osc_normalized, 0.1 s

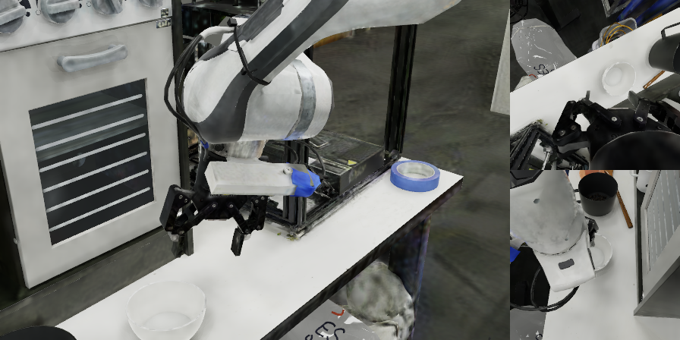R 577 -16 112, 13 19 -97, 52 82 23, 87. Camera 108 548 611, 50 -74 -44, -83 -56 0

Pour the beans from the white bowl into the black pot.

[0.003, 0.002, -0.005, 0.000, 0.000, 0.000, -0.99]
